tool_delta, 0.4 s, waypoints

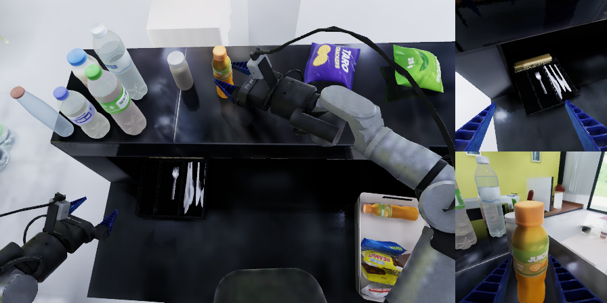R -66 605 467, -84 7 54, 54 -1 84, 54. L -426 786 181, 30 57 77, 94 -1 -35, 103. Camera 1099, -8 92 39, 100 9 0

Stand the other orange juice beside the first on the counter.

R524505450501499500499
